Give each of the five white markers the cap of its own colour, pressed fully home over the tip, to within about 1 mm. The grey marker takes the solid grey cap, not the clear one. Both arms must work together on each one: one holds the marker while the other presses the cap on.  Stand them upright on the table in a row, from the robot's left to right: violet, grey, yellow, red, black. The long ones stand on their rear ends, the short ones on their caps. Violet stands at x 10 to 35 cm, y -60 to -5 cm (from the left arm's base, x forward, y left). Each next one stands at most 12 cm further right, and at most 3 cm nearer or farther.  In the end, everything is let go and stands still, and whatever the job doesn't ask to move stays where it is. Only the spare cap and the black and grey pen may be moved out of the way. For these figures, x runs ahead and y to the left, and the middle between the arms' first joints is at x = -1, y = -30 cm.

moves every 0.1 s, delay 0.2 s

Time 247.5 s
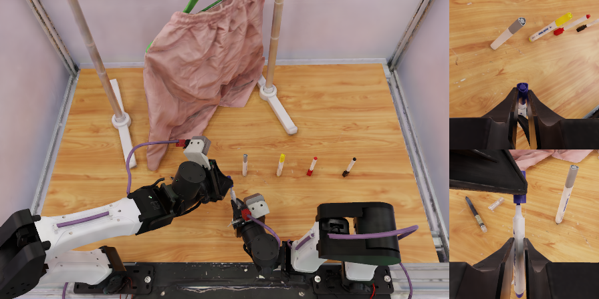C560 R501718338462507592592500538012 L496710347558544569579450466011

L503506495
L503506494
L503508493
L504510492
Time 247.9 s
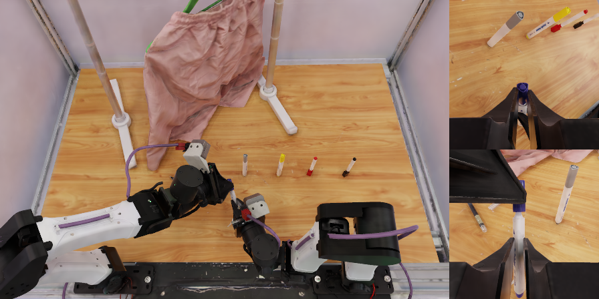C560 R501718338462507592592500538012 L497711346560542568577448463011

L504510492
L503510492
L503510492497502501490
L503510492497502502490
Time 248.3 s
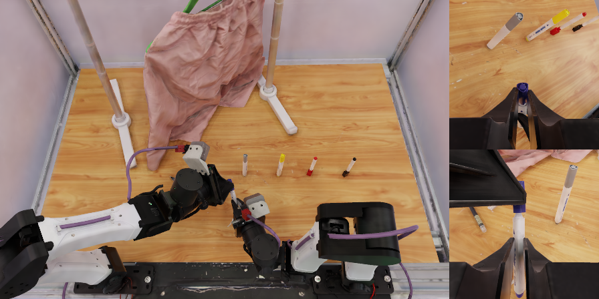C560 R501718338462507592592500538012 L497711346560540570577448463011

L503510492497502502490
L503510492497502502490
L503510493497502502490
L503509493497502502490
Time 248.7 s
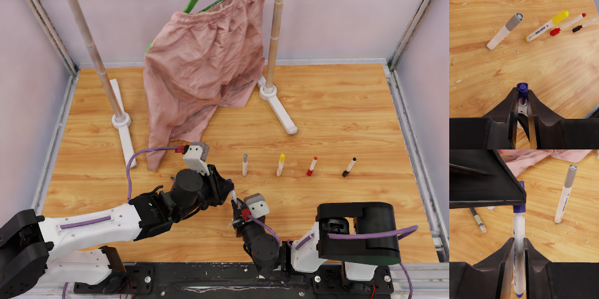C560 R501718338462507592593500538012 L497711346559539570578449463011

L502509493497502502490
L501508493497502501490
R498498500 L501507493497503501490
R499498500 L501507493497503501490
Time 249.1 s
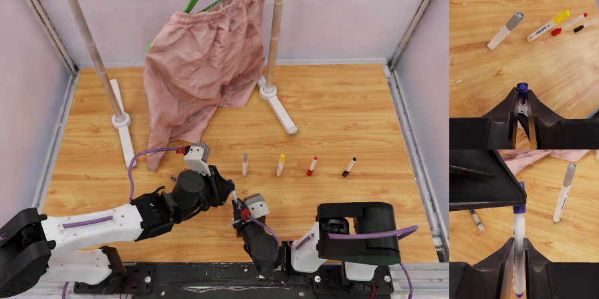C560 R501719338463507592593499538012 L497712346559540571578449464011

R498498500 L501506494497503501490
R498498499 L501506494497503501490
R498498499 L501506494497503501490
R498498499 L501506494497503502490
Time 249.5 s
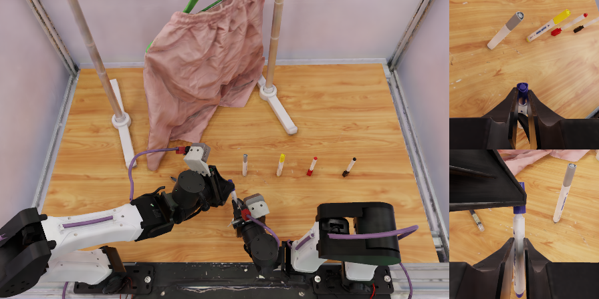C560 R501719338463507592593499538012 L497712346559540571578448464011

R499498500 L501506494498503502490
L501505495498503502490
L500502498
L500502498
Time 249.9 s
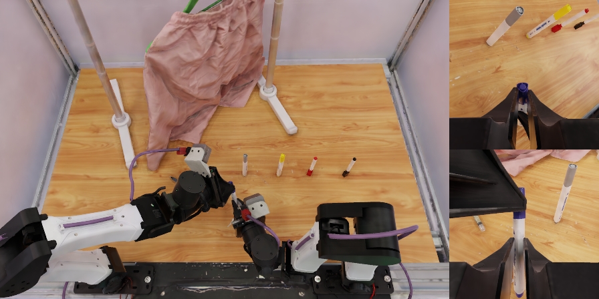C560 R501719338462507592593499538012 L498712345559541569578448464011

L500502498
L500502498
L500502498
L500502498
L500502498
L500502498
L500502498
L500502498
R499499500500500501524 L500502498
R499499500500500501524 L500502498
R499499500500500501521 L500502498
R504507501499502495500 L496489514504494498490
R505507501499502495500 L495488516505493497490
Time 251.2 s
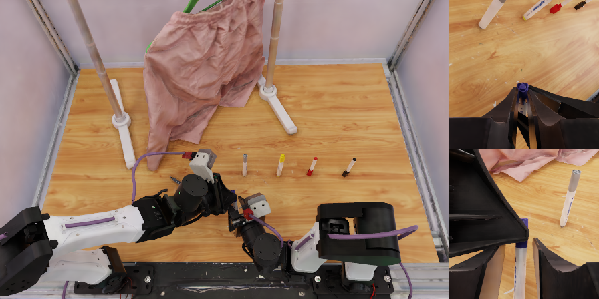C560 R500717338459505591591504540034 L499716340563546562576449461011

R505507502499503495500 L496488516505493497490
R505507501499502495500 L496488514505494498490
R505507501499502496500 L497488513505494498490
R505507501499502496500 L498488512504495497490
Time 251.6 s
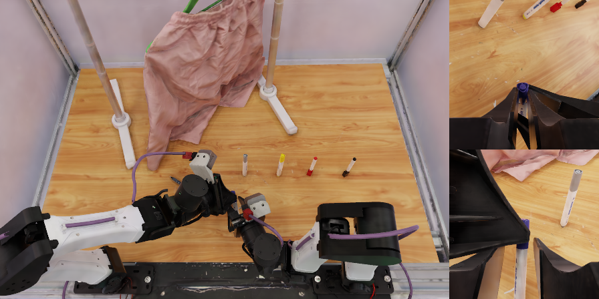C560 R499717338459505591591504540034 L499716340563546562576449461011

R507507495500502497500 L498489511504495497490
R508506489501502497500 L500489509503496497490
R509504484502501499500 L495487516511496499490
R510504480 L491485523518497502490
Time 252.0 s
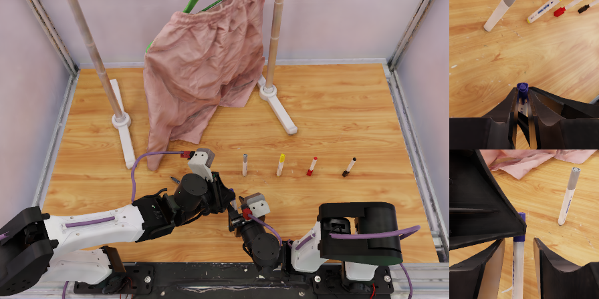C560 R501717338462506592592503538034 L498716343561545565578449463011

R512506482502501499500 L484483531524496505490
R514508485502501497500 L479486534527495509490
R512508491502501497500 L477486536527494511490
R511508495502501496500 L477484537528493512490
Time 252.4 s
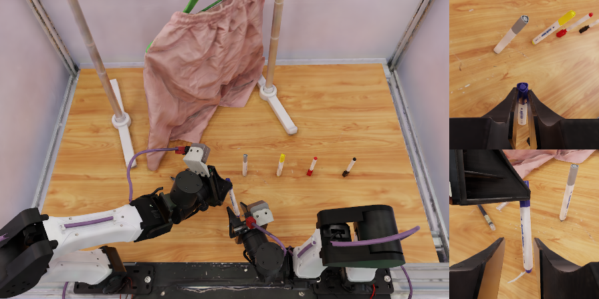C560 R501716333461503592592506538034 L494712350556535575581458459011

R509508498502500496500 L478487536527492513490
R507509497501500495500 L480493532525491514490
R506509497501499495500 L487498522519494511490
R506509497501499494500 L489501518518492511490
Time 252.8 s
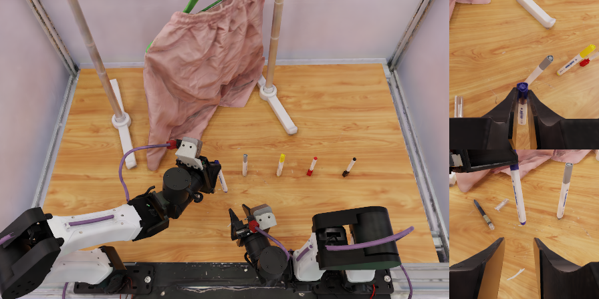C560 R502716332463502593593507537034 L487708362546520587588477459011

R505509497501499495500 L491502515518492510490
R503505498501499497500 L492504512515492509490
R501502499 L495507507511495507490
L497503503508497504490
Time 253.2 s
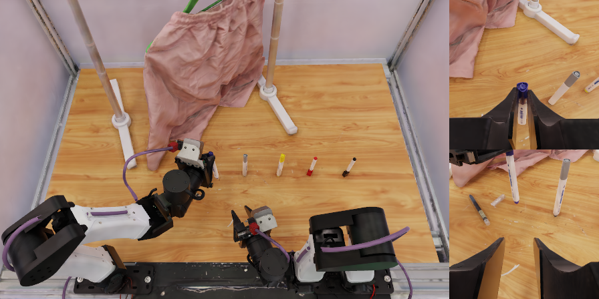C560 R504719331462503593593501538034 L483710368536512593593492465011

R499497500 L500504500506499502490
R499497500 L501510498504500503490
R499497500 L503513496503500503490
R499497500 L504514496503501503490
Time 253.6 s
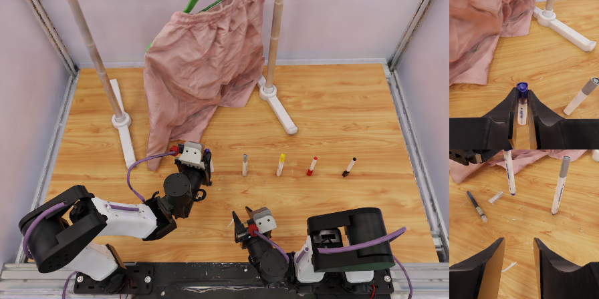C560 R504719331462503593593500538034 L481710370531506595595496470011

R499497500 L504512495503502503490
R499497500 L503509495502502502490
R499497500 L504505495501502502490
R499497500 L505504495501503502490
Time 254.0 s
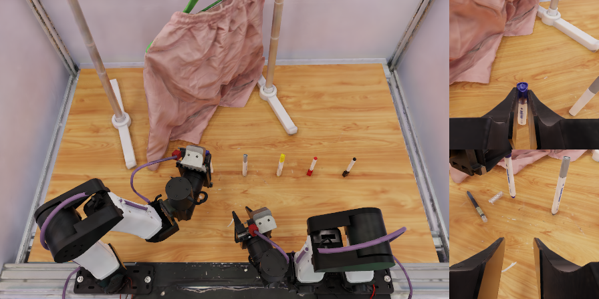C560 R504719331462503593593500538034 L481713370529504596596498471011

R499497500 L505506494500503503490
R499497500 L505507494500504503490
R499497500 L504508494499503503490
R499497500 L502507496499502503490
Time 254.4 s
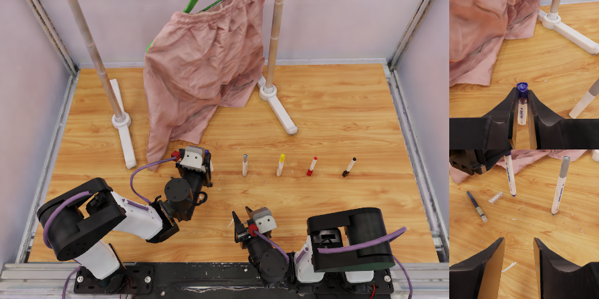C560 R504719331462503593593500538034 L481712370529502596596498471011

R499497500 L502503498
R499497500 L501502499
R499497500
R499497500
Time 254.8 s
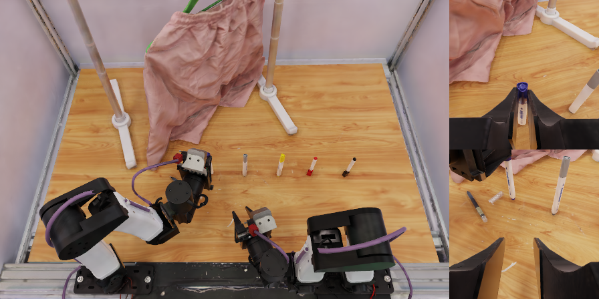C560 R504719331462503593593500538034 L481714369530503595595499470011

R499497500
R499497500
R499497500
R499497500
R499497500
R499498500
R499497500 L501502500498503501490
R499497500 L501502500498505502490
R499497500 L501502500498504502490
R499497500 L501499500499503500490
R499497500 L499497502
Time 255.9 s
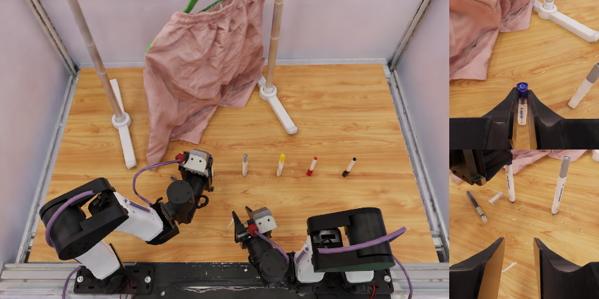C560 R504719331462503593593500538034 L482716368534507594594502466011

R499497500 L498497502
R499497500 L497499502
R499498500 L497500502
R499497500 L497500502
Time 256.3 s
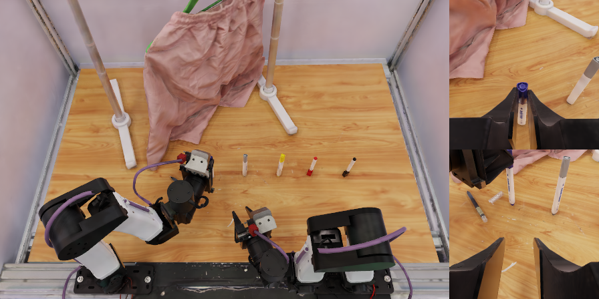C560 R504719331462503593593500538034 L483716368535507594594502465011

R499497500 L497500503
R499497500 L498500503
R499498500 L498500503
R499498500 L498500502
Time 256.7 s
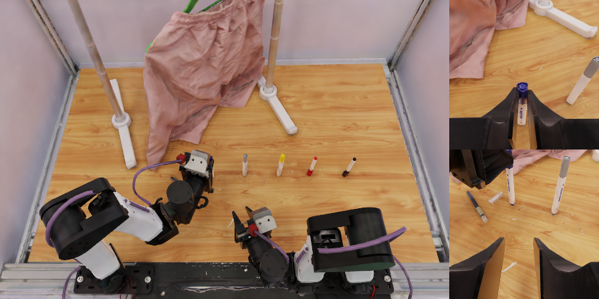C560 R504719331462503593593500538034 L483716368535507593594501465011

R499497500 L498500501
R499498500
R499498500
R499498500
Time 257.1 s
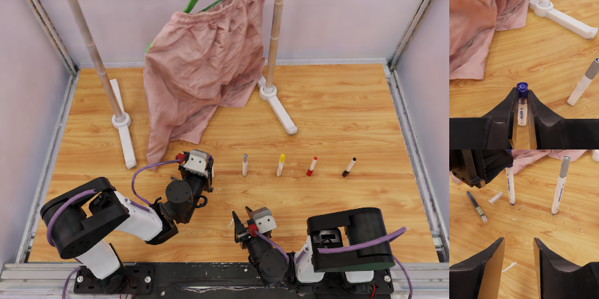C560 R504719331462503593593500538034 L482716368535506593594501465011

R499498500
R499497500
R499497500
R499497500
R499497500 L500500500500499499530
R499498500 L499500500500499500530
R499497500 L499500501500499500527
R499497500
R499497500
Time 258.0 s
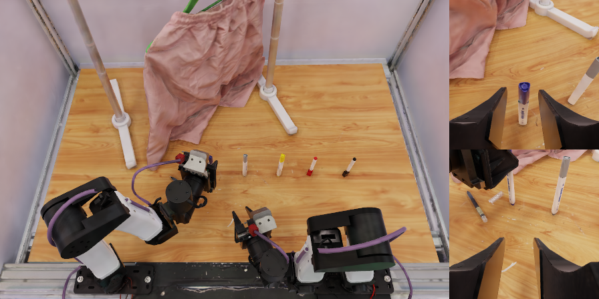C560 R504719331462503593593500538034 L482717368535507593594501465040

R499497500
R499497500
R499497500
R499497500
R499497500 L497496488500501499500
R499498500 L492493475
R499498500 L492493475
R499498500 L493489473501502499500
R500498500 L495491477500502499500
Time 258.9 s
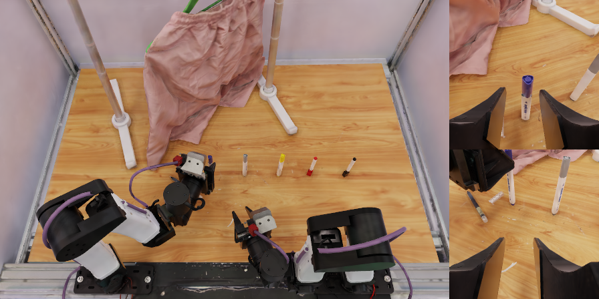C560 R504719331462503593593500538034 L480716364535507593594501465040

R500498500 L493496475
R500498500 L494496477499502501500
R500498500 L494491479499502502500
R500498500 L493487480499503503500
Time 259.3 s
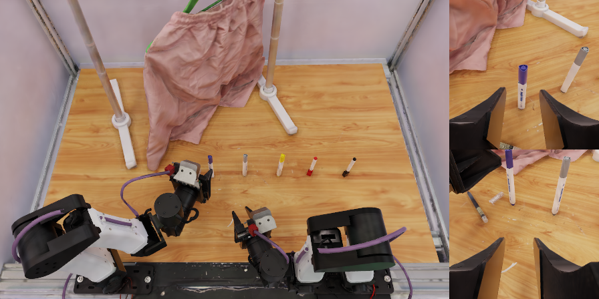C560 R504719331462503593593500538034 L479711358537504593593498463040

R500498500 L495491485498502503500
R500498500 L497499490498502504500
R500498500 L499512494497501507500
R500498500 L501513495497502506500
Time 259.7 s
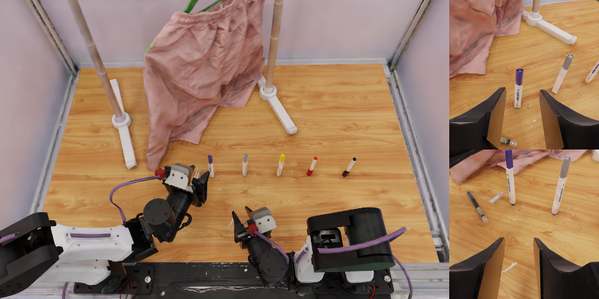C560 R504719331462503593593500538034 L477704354538501592592496462040

R500498500 L502508496498502504500
R500498500 L502504496499502502500
R500498500 L502502496
R500498500 L502501497
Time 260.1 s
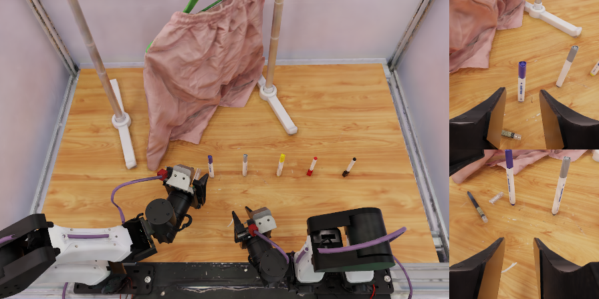C560 R504719331462503593593500538034 L477708354538505592592500462040

R500498500
R500498500
R500498500
R500498500
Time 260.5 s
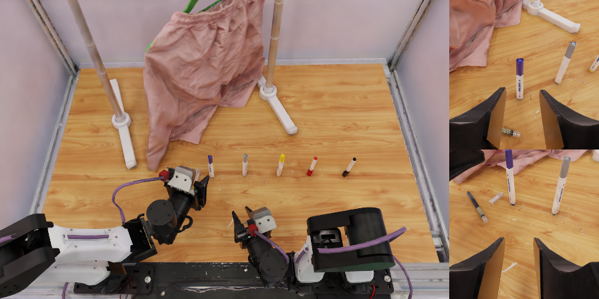C560 R504719331462503593593500538034 L477708353539506592592500461040

R500498500
R500498500
R500498500
R500498500 L500498501
R500498500
R500498500
R500498500
R500498500
R500498500
R500498500
R500498500
R500498500
R500498500
R500498500
R500498500
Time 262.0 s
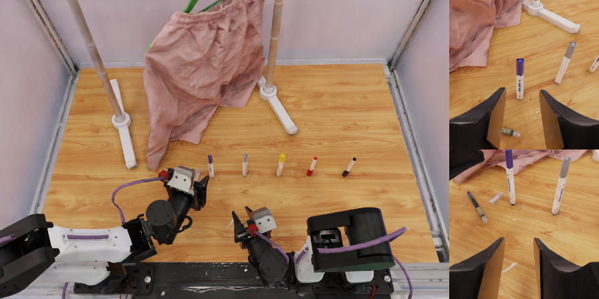C560 R504719331462503593593500538034 L477708353539506592592500461040

done
